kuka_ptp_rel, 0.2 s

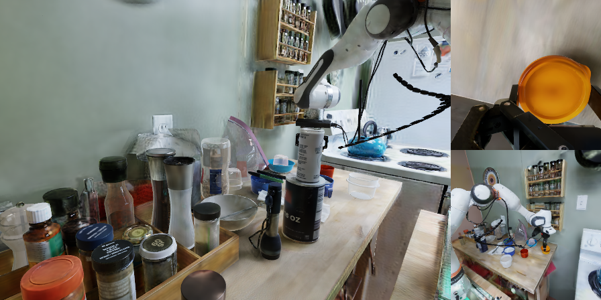R joints -14 38 -18 -98 17 133 34, 575 -338 51, -1 1 -100, 97 26 -1, 78. Camera 110 721 313, 68 -70 -22, -72 -70 2

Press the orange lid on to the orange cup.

PTP_REL {A1 -0.03, A2 0.36, A3 0.06, A4 0.11, A5 0.14, A6 0.23, A7 -0.06}
GRIP(54.6)
